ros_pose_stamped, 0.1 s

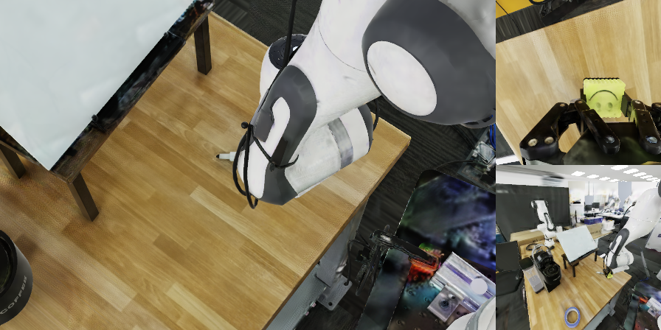R 390 -164 74, -1 1 -100, 48 88 0, 49. Camera 204 352 1173, 20 -41 -89, -90 -44 0
pose: {position: {x: 0.3898, y: -0.1640, z: 0.0736}, orientation: {x: -0.247, y: -0.969, z: -0.003, w: 0.004}}
gripper: {position: 0.0486}

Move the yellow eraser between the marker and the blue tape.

pose: {position: {x: 0.4003, y: -0.1328, z: 0.0745}, orientation: {x: -0.251, y: -0.968, z: -0.001, w: 0.001}}
gripper: {position: 0.0081}
